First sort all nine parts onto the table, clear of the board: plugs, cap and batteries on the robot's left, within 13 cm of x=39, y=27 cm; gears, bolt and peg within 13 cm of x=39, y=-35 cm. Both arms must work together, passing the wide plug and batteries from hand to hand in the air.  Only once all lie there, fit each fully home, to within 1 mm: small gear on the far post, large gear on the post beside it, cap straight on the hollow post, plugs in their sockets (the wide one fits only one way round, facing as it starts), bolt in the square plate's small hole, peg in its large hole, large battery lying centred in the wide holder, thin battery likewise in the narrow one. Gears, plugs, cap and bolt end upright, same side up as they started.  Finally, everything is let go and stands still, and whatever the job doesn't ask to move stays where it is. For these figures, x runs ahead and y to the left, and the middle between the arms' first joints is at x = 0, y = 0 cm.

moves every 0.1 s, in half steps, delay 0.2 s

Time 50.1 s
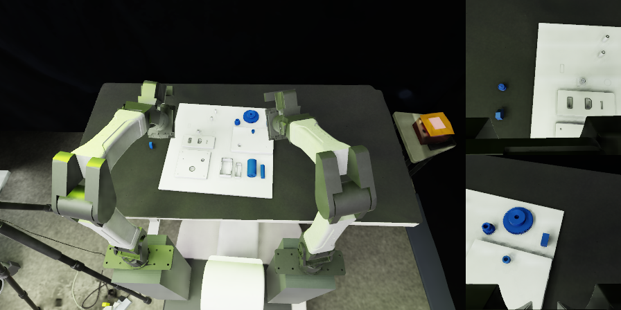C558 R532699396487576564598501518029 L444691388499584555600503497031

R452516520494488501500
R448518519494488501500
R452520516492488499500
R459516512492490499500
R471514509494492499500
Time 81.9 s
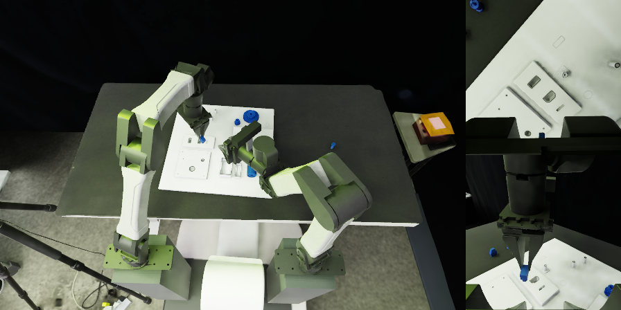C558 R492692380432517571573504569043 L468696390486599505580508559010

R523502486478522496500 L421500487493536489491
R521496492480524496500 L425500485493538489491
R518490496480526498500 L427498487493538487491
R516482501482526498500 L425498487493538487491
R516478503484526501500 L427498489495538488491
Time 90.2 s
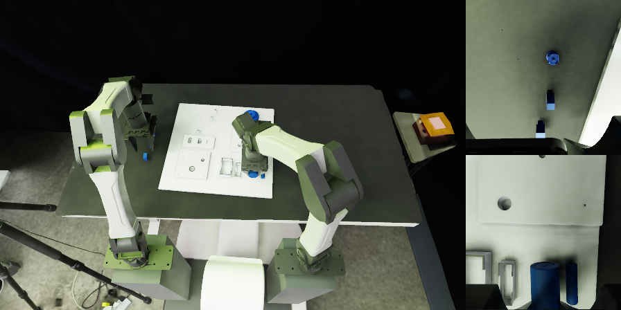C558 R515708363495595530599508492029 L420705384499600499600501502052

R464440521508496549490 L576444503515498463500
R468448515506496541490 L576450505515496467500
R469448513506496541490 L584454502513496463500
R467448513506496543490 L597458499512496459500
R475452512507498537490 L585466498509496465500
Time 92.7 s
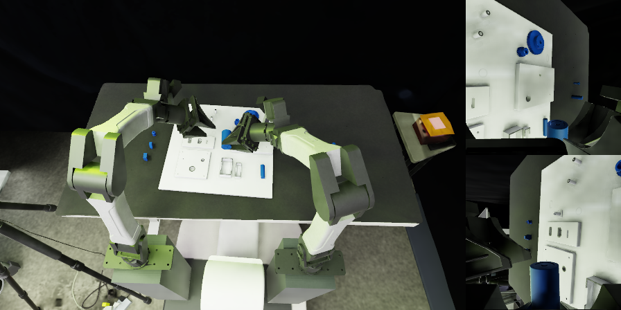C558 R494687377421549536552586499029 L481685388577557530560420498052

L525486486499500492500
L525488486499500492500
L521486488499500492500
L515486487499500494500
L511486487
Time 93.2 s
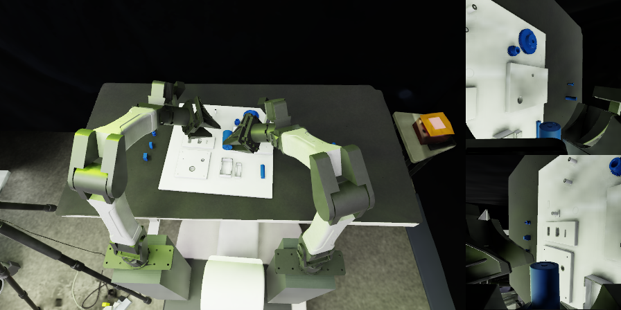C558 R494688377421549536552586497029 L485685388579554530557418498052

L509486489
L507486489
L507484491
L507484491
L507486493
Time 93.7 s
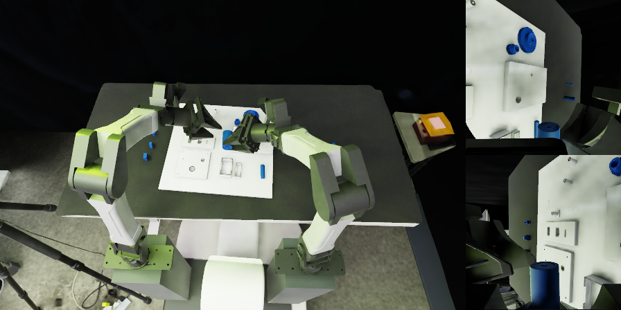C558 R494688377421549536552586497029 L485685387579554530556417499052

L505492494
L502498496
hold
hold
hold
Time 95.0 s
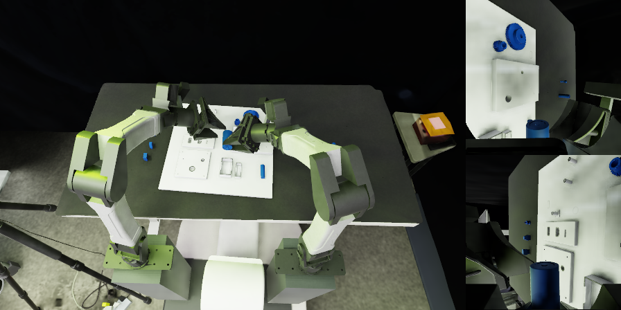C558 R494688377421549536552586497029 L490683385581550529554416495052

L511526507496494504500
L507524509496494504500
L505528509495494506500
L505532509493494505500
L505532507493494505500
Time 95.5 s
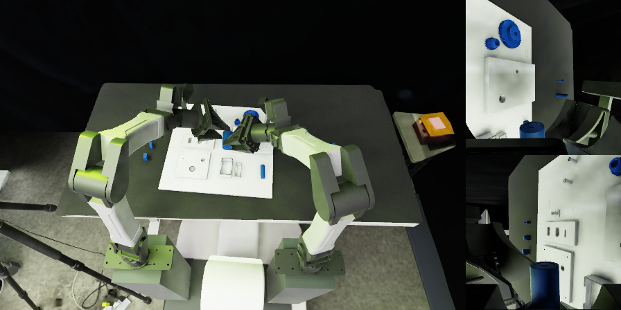C558 R494688377421549536552586497029 L493683385582549529553415495052

L505532509493494505500
L505534507493494505500
L503532506493494505500
L501532506493496505500
R498498498 L499530506493496505500
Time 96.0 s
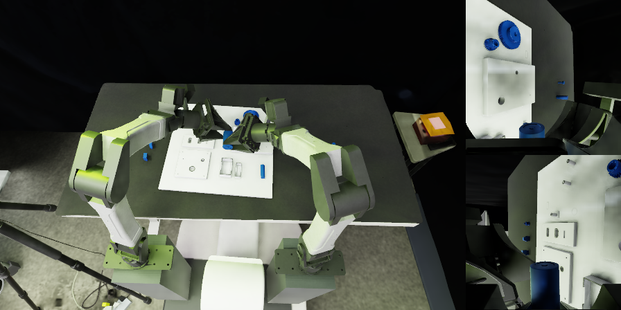C558 R494688377421549537552585496029 L494684385581549531553415495052

R498498498 L499528506494496503500
R498498498 L499528506494496503500
R498498498 L499528506493498505500
R498498498 L499528506493498505500
L497522506496498504500
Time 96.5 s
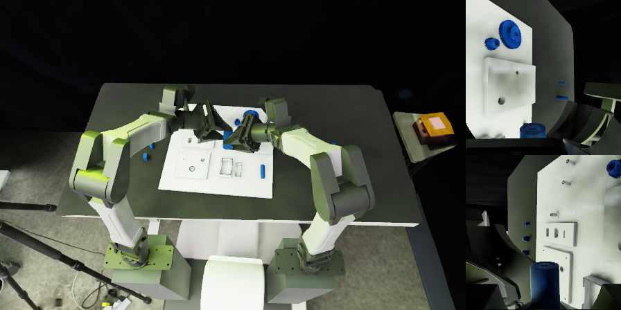C558 R494688377421549537552585497029 L494685385581550531553415496052

L497510506
L498502504
hold
hold
hold
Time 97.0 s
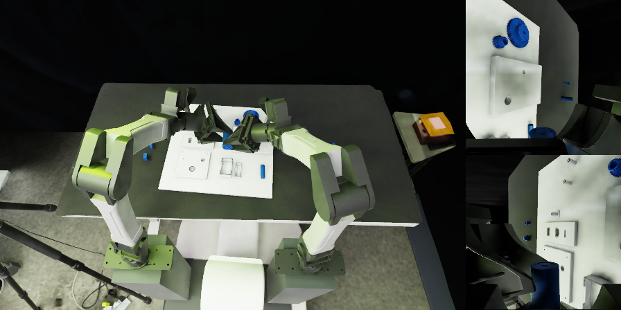C558 R494688377421549537552586497029 L494688385580552530555416499052

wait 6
L502496500
L500496502
L500496502
L500496502
L502496502
L502496502
L502496502502500500460
L502496502502500500460
L500496502502500500463
L500498502500498500471
L500498502500500500471
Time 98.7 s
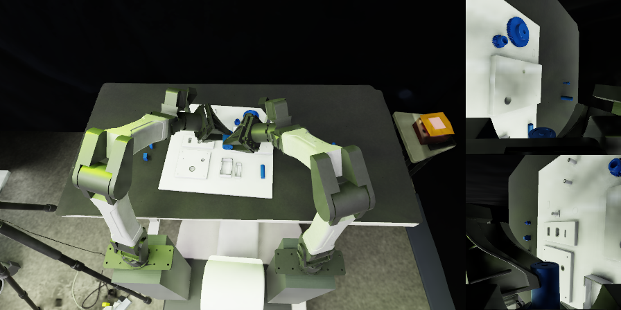C558 R494688377421549536552586497029 L494688385580552530554416499030

L500498502500500500471
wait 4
R500500500500500500520
R500500500500500500520
R500500500500500500519
hold
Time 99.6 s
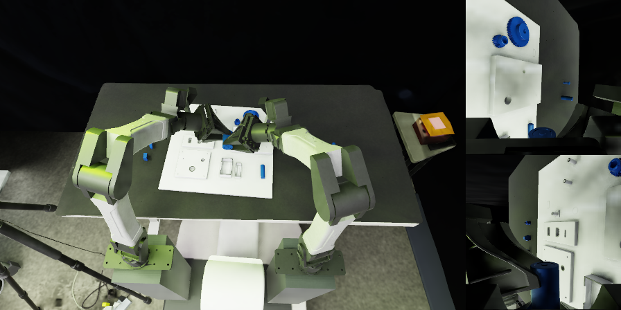C558 R494688377421549536552586497047 L494687385580552530554416498030

L500504498
L500504498
L498504498
hold
R512492495 L480510502500498504490
R527484488 L461516507499498508490
R536478483 L433520506498496518490
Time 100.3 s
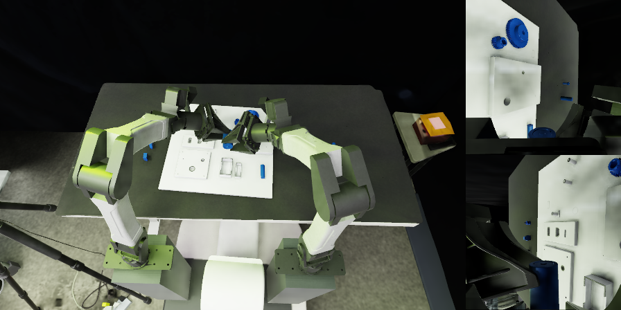C558 R494687377421549536552586496047 L494687386580552530555416498030

R538476483 L415516510502496524490
R528486484 L428506514508498521490
R528498482501498490500 L428500518514500521490
R530508479500498480500 L423498511514500525490
R534506485502500474500 L413500510511500529490
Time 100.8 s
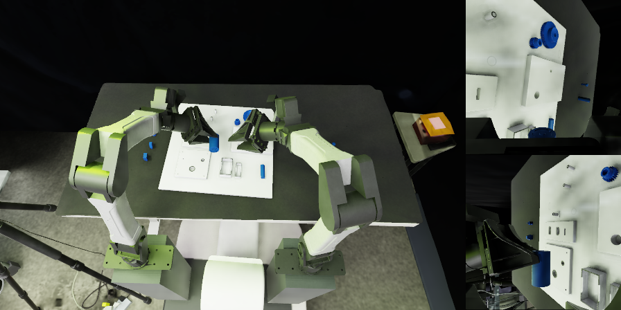C558 R501683374422550537552585495047 L480692385572564528565424506030

R534508497509500469500 L406498514513500529490
R534510505513502465500 L406496518517500532490
R534516503513502463500 L406498516515502532490
R534522503512502461500 L405500511513502533490
R534524503512502461500 L403500511513502533490
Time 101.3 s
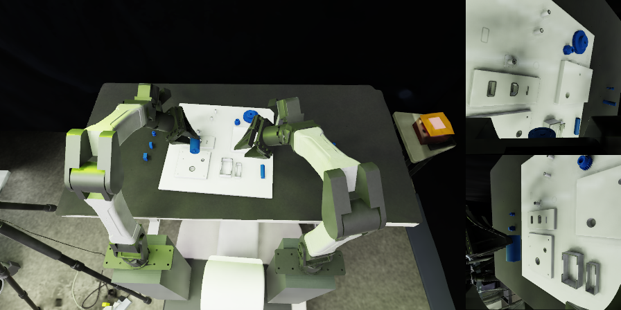C558 R506686368431563534566575494048 L463695385559576529577437509030

R532524501512500461500 L403504511511500533490
R530524499510500461500 L403506509509500533490
R530526499510500461500 L401506507507500533490
R530528499508500461500 L401508507505500535490
R532528499508502459480 L399512505505500535490
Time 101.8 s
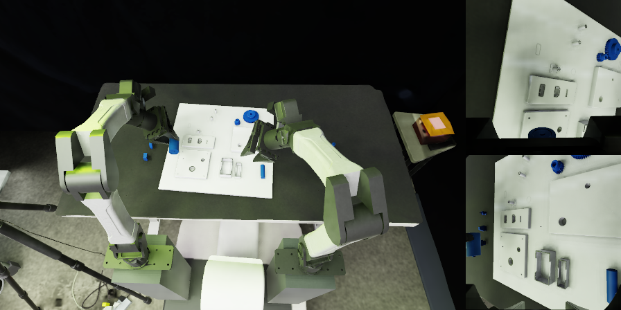C558 R511691366446576536580559496048 L445696387543585532588453508030

R534530497506502458480 L399514505503500534490
R535530495506502458493 L400516501501500534490
R537532493504502460509 L399516503501500534490
R537534491504502460500 L400514501499500534490
R537538487502502458500 L400514499499500534490
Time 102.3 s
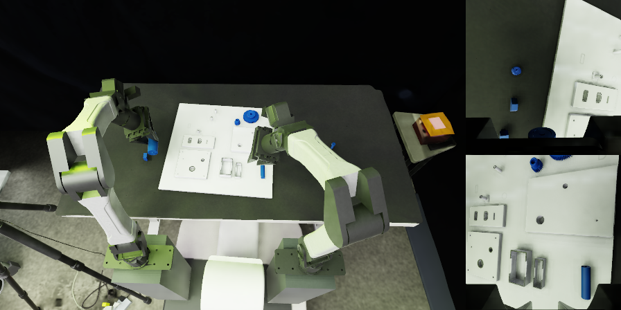C558 R516696365464585538592540497029 L426699388524591534595471510030

R540544484500502456500 L402522499499500534490
R540550480498504456500 L408526500499500534490
R542552478498504458500 L417528503499500530490
R536544481495504467500 L444520499498500522490
R532546485495502471500 L462528497498500518490
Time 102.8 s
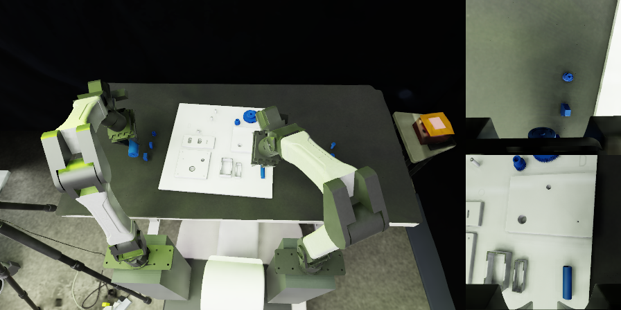C558 R519700364482589542598521498028 L409703388506594533599490511030

R525548486494502473500 L474534498499500516490
R522554484492500473500 L479542490495500516490
R519550486492500475500 L488546477489500511490
R517540490494502481500 L492544475489500507490
R515532489493500487500 L496538480493500505490
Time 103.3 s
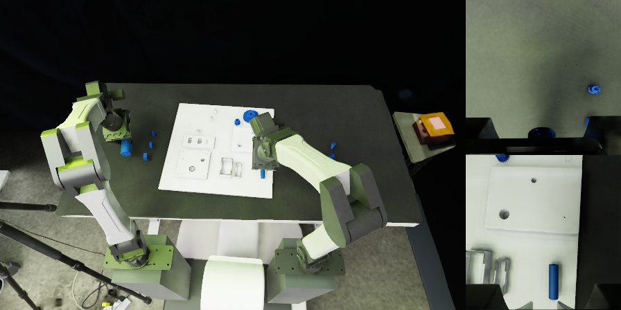C558 R522704363493590542600509497028 L403707390496593535599499512030

R513528489493500489500 L500534482494500503490
R511530489493500491500 L502534478492502501490
R511528489493500491500 L504532478490502501490
R509528489493500491500 L504530478490502501490
R509524489493500491500 L504528480492502499490
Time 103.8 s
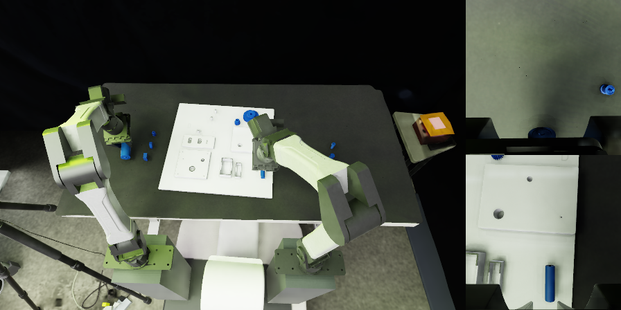C558 R523705363496590543600506497028 L402710390494594534599502513030

R505514492496500496500 L506526480492502499490
R500506496 L506526480492502499490
R500502498 L506524480492502499490
L506522480494502499490
L506518482494502499490
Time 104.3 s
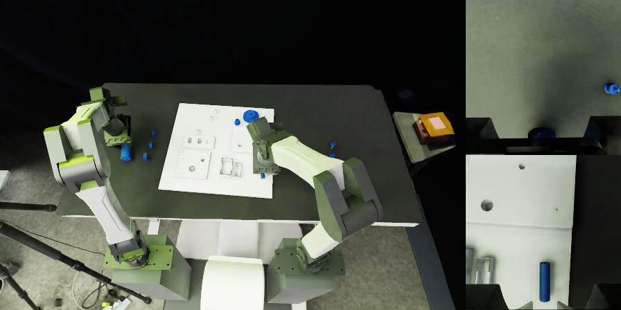C558 R524708361499592540600503496028 L402712390494594533599502513030

L506518482494502499490
L506516482494502499490
L505514484
L503508490
L503508492
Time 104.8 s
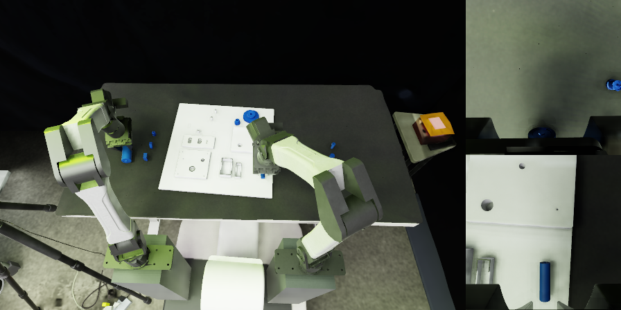C558 R524708361499592540600503496028 L402713388494595531599502512030

L503506492
L503506492
R499500512 L503506492
R498500522 L503506492
R498502522498502500500 L503506492
R496498524 L503506492
R494494524502502502500 L503506492
R496494522 L503506492
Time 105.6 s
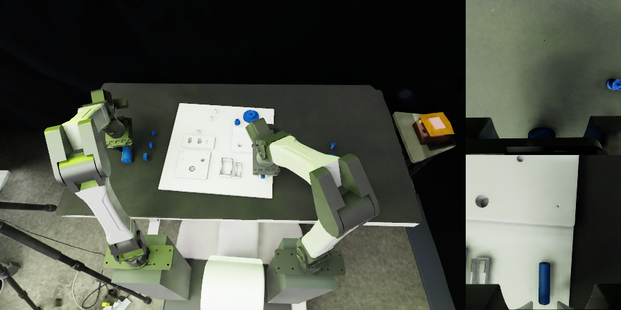C558 R524711361500593537600501497028 L402713388494595531599502512030

R496498520500502504500 L503506492
R496500518 L503506492
R497504514498502504500 L503506492
R497502514 L503506492
R497500514 L503506492
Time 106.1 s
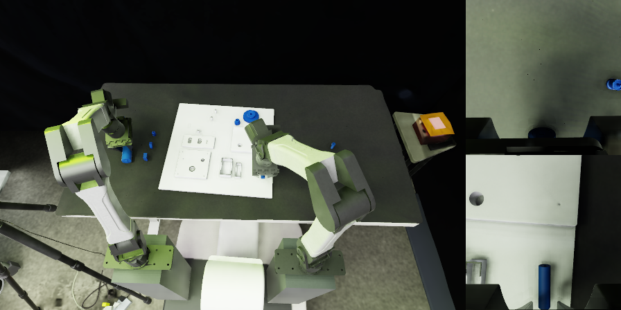C558 R524713362501594535600500497028 L402713388494595532599502512030

R499500512497502506500 L503506492
R501504508496502504500 L503506492
R499502508 L503506492
R497498508 L503506492
R497496510 L503506492
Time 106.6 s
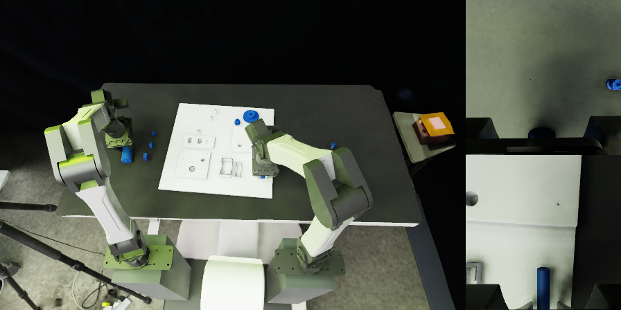C558 R525715362502594534600500496028 L402713388494595532599502512030

R497496510 L503506492
R497496510 L503506492
R497496510 L503506492
R497496510 L503506492
R497494510 L503506492
R497494508 L503506492
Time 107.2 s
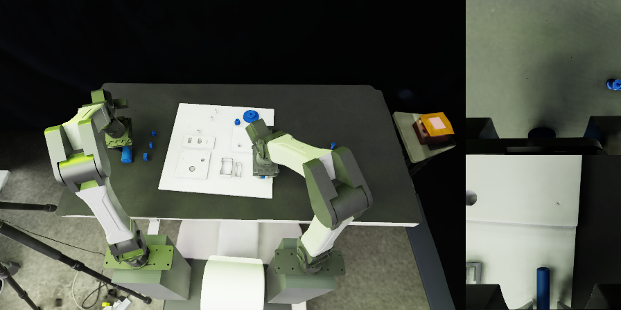C558 R525715362501594533600501496028 L402713388494595532599502512030

R497494508 L503506492
R498496504 L503506492
R498496502 L503506492
L503506492
L503506492
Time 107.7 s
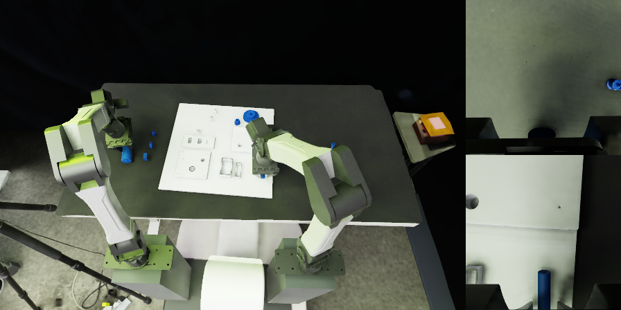C558 R524714363500594533600501496028 L402713388494595532599502512030

R500498502 L503506492
R500498500 L503506492
R500498502 L503506492
L503506492
L503506492
L503506492
L503506492
L503506492
L503506492
L503506492
L503506492
L503506492
L500502496
L500500500500500500490
R500498500500500500472 L500500500500500500518
R500498500500500500472 L500500500500500500518
R500498500500500500486 L500500500500500500517
R500500500498500500489 L498496504
R500500498498500500489 L497496506
R500500498498500498489 L497496506
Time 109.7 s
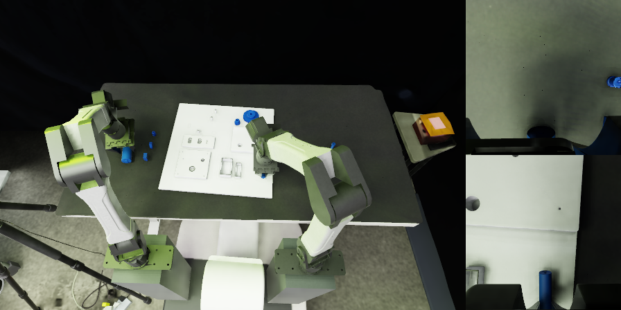C558 R524714363500594534600502496011 L402714388494595531599502511046

R503504494 L497496506
R503504494 L499496506
R501494494 L497480506508500503500
R501484494498500500490 L497464506514500503500
R498472500 L497450506518500506500
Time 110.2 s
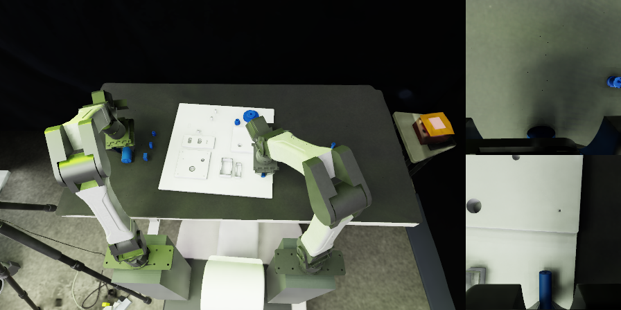C558 R525714363500594533600501496011 L402714388494595531599502511046

R496464504 L500434500522500506500
R487454509507498515490 L498424502526500506500
R481448514508500527490 L496424500526498504500
R468444517507498539490 L520426498517502493500
R456446520506498547490 L547428496508506483500
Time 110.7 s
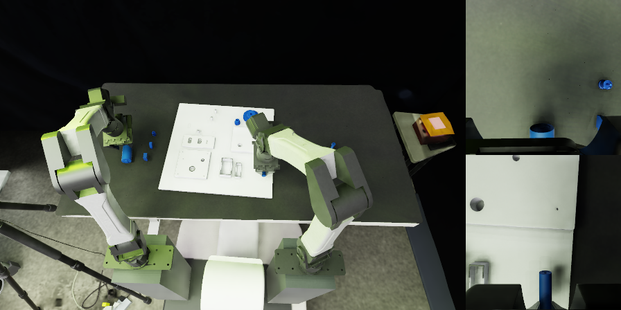C558 R524709363497595532600505495011 L402706389491591541599504512046

R450456516504496545490 L572434499505506472500
R448460515504494543490 L587430518513506467500
R450462516504496541490 L596428523515506463500
R454462516504496541490 L603432517514504461489
R456462516505498539490 L603434517514504461489
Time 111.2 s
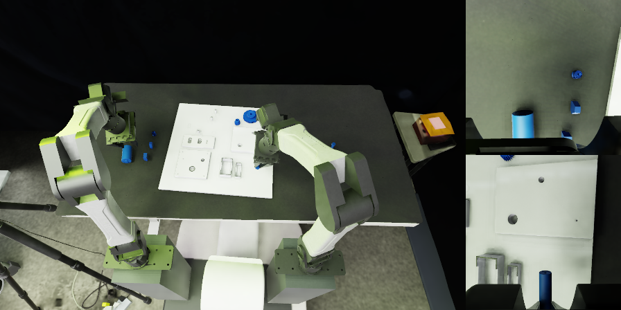C558 R517702367474591533595530494011 L413701386505593537599492508046

R456462516505498539490 L607436514512504461500
R454462516505498539490 L607436512512504459505
R454464516505498537490 L608434510512502459500
R457466514503498536490 L606434508510502459500
R469478507502498526490 L578440507509502469500
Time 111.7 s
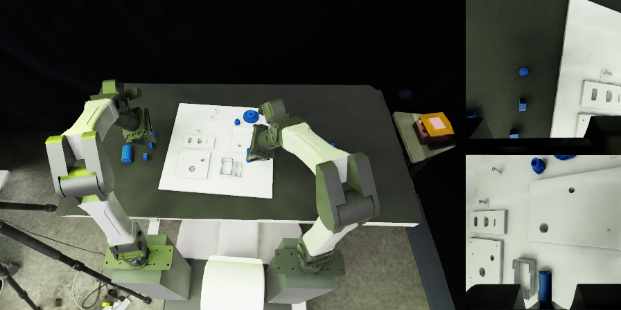C558 R510697371454581536586551495011 L431698387526590536596471505034

R471482505500498526490 L578442507509502469500
R469482507497498528490 L584442508509502467500
R465484507497498532490 L598440509510504461500
R463488505495498534490 L606440504506504458500
R464494501493498533490 L605444496502504456500
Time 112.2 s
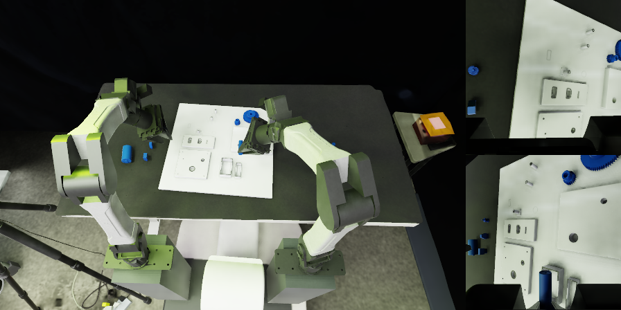C558 R504691375439569539575566499011 L446694388542584536589455502034

R466502495487498533490 L605448492500504458500
R467510489485496531490 L606452486498504458500
R467514487483496529490 L604458479494506457500
R467514485484496527490 L601460477490506457500
R478518482484496519490 L570466478491504467500
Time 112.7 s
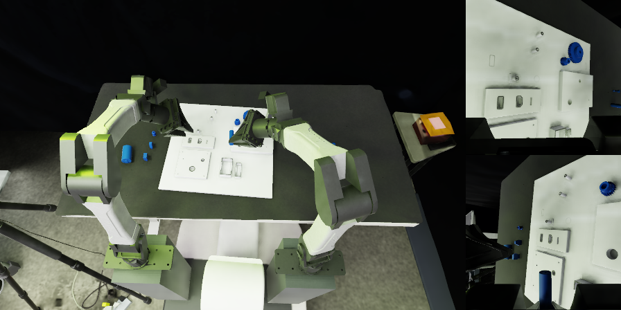C558 R496685379425553540558581503011 L466689390560571536577436496034

R488524479485496511490 L562472478489502471500
R494528479488498505490 L556478479488502473500
R498530482490498501490 L558480479490504475500
R500530482490498499490 L552482479488504477500
R499530484490498499490 L542488480488504481500
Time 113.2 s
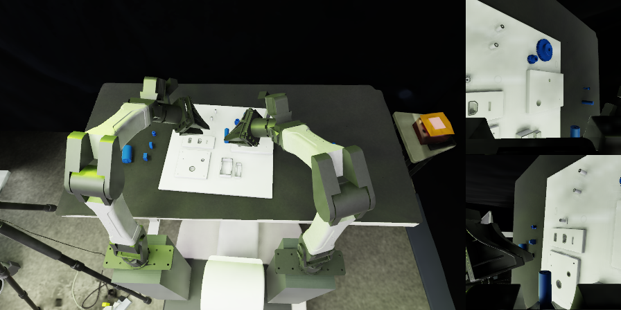C558 R494684379420547538551586501011 L478685389572560534566425495034

R499526488492500499490 L534494481488502483500
R499516492 L528500482489502487500
R500506498 L526504480489502489500
L524504482489504489500
L524504482489504489500
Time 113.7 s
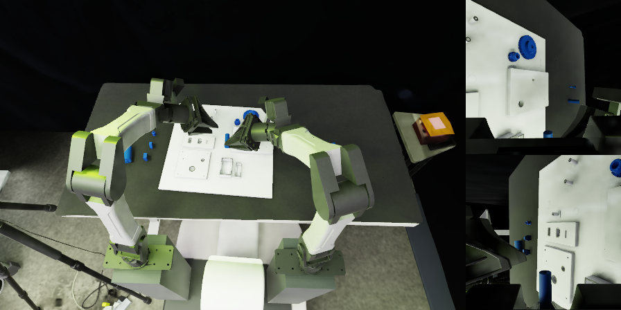C558 R494688377421549536551586497011 L484683389577555533560420495034

L522504482491504491500
L518504482491502493500
L512504483491502493500
L507502485493502493500
L505502486492502495500
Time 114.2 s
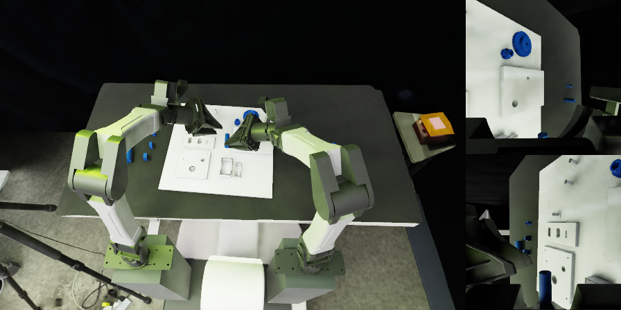C558 R494687377421549536551586497011 L487683388578553532557418495034

L505502486492502495500
L505500486492502495500
L505502488494502495500
L505500492
L502498496
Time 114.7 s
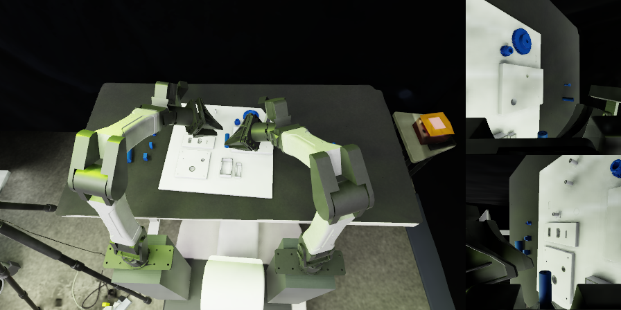C558 R494687377421549536551586497011 L487684387579553530556417497034

hold
hold
hold
L506504499
L512508497500500500500
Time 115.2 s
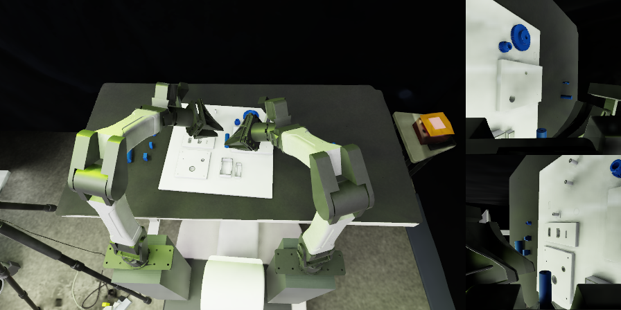C558 R494687377421549536551586497011 L488684386580552529555417498034

L517512493
L516514495
L514516497
L508514501496496504500
L506516503496494504500
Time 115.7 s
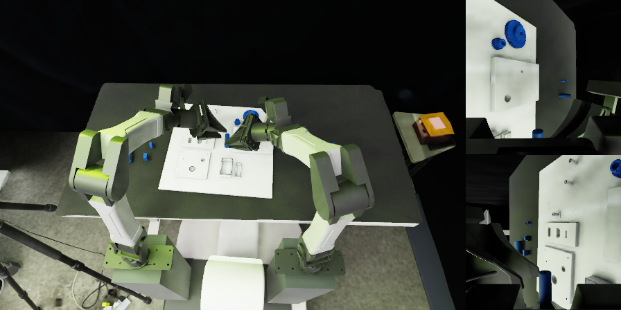C558 R494687377421549536551586497011 L491684385582550528554416496034

L506518505498494504500
L506518505497494506500
L504518504497496506500
L504516504497494506500
L499514506500494504500
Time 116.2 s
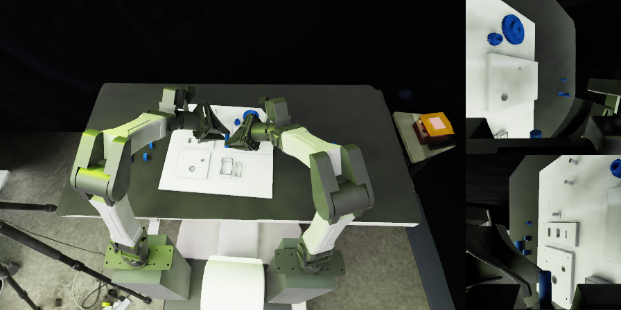C558 R494687377421549536551586497011 L494686384582551528553416497034

L497512508500494504500
L495510508500496504500
L495510508500496504500
L495508508500496504500
L495508508
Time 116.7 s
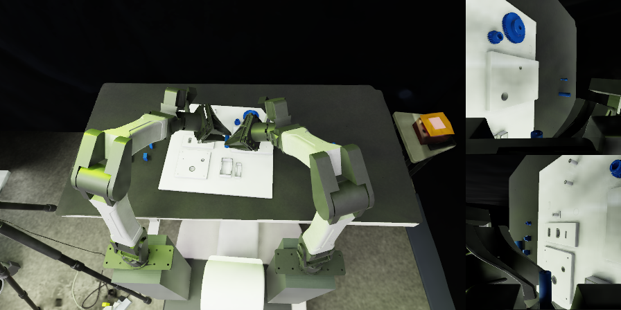C558 R494688377421549536551586497011 L494686384581551528554416497034

L497506506
L498502504
hold
hold
hold
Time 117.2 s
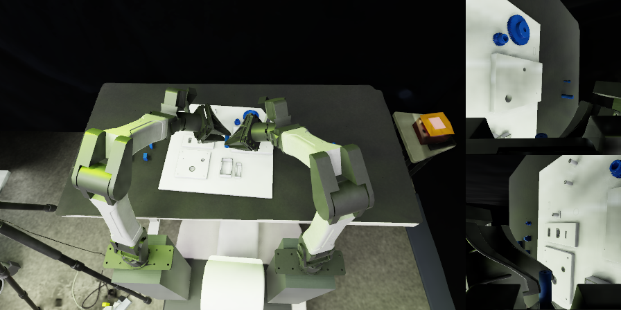C558 R494688377421549536551586497011 L494688384580552529555416498034

L500498500500500500466
L500498500500500500466
L500498502500500500481
L500496500500500500489
L500496500500500500489
